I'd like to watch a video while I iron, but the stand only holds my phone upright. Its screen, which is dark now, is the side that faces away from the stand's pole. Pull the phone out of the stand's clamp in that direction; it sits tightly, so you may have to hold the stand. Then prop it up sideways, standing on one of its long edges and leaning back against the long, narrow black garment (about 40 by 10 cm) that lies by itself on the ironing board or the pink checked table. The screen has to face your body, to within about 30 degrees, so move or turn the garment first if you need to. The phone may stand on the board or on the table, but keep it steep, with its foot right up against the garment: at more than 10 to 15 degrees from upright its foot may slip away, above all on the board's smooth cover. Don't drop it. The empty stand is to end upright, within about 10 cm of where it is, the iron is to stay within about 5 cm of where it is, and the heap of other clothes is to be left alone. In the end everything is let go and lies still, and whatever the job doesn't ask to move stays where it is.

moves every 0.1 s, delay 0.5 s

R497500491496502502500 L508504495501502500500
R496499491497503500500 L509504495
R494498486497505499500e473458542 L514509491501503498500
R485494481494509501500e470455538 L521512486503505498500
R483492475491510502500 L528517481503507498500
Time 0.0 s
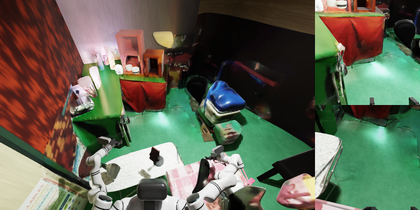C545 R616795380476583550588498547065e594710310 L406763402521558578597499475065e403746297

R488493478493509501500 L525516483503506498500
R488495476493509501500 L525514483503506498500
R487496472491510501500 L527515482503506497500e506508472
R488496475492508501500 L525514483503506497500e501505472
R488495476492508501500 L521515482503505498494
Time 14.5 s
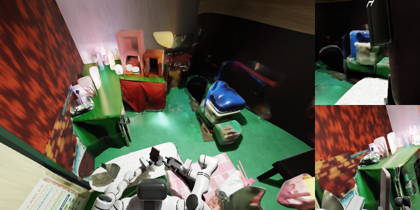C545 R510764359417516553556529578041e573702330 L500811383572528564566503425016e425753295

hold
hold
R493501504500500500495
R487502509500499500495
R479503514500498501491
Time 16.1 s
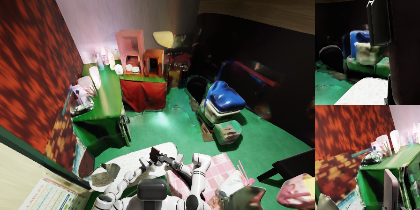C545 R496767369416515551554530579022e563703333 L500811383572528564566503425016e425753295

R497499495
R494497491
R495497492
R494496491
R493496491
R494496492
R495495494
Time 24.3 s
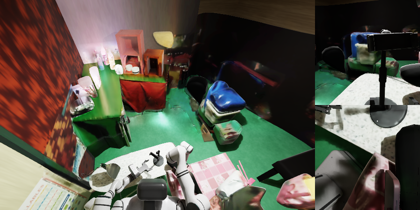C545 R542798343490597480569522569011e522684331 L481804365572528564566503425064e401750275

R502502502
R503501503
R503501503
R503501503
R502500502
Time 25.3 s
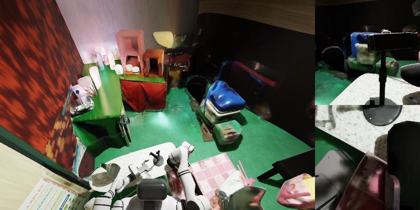C545 R546803346490597479569522569011e526689334 L481804365572528564566503425064e401750275

R500501500
R500502500
R500502500
R500503500
R500503501
R500503501
R499503500
R499503500
R499504500
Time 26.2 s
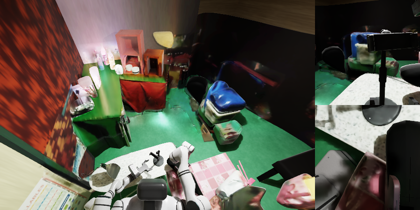C545 R546804346489597479569522569011e527690334 L481804365572528564566503425064e401750275

R499504500
R500500500
R500500500
hold
hold
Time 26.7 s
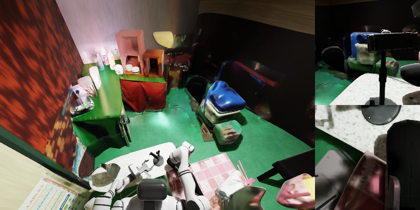C545 R546805346490597479569522569011e527690334 L481804365572528564566503425064e401750275

hold
hold
hold
hold
R499500501500500500514
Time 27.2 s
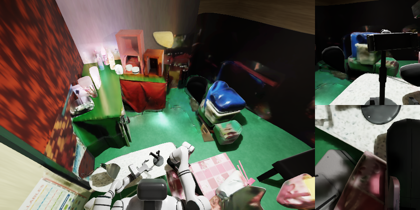C545 R546805346490597479569522569011e527691334 L481804365572528564566503425064e401750275

R499500501500500500510
R499500500500500500508
hold
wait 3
R500496501
R501491502
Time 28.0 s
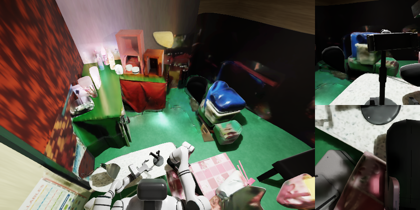C545 R546805346490597479569522569020e527691334 L481804365572528564566503425064e401750275

R503483504
R505476505
R506464508500500500524
R506455510500500500524
R506451512501500500537
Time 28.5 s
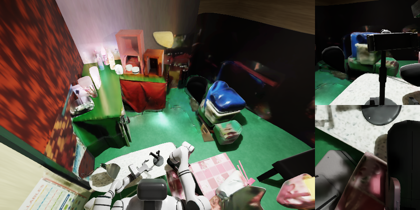C545 R546804346489597479569522569020e527690334 L481804365572528564566503425064e401750275

R506451512501500500524
R505470507500500500515
R502490503
hold
R502500499
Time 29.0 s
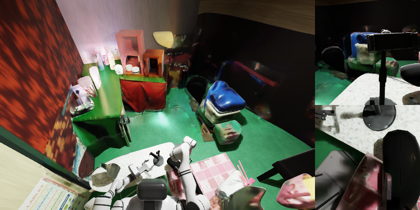C545 R548788349489597479569523569044e527681333 L481804365572528564566503425064e401750275

R502500499
R502500499
hold
hold
hold
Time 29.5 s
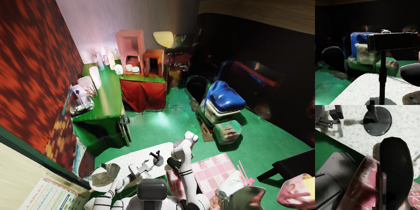C545 R549778352489597479568522569063e528676332 L481804365572528564566503425064e401750275

hold
hold
hold
hold
hold
hold
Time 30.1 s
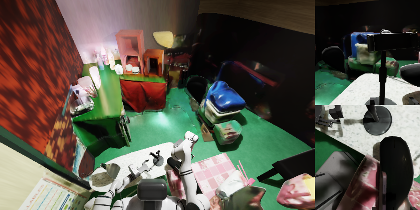C545 R549778352489597479569523569063e528676332 L481804365572528564566503425064e401750275

hold
hold
hold
hold
hold
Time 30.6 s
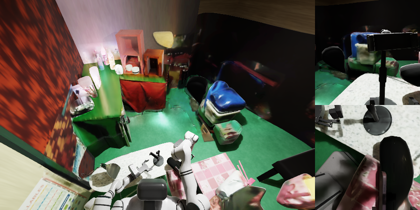C545 R549778352489597479569523569063e528676332 L481804365572528564566503425064e401750275

done
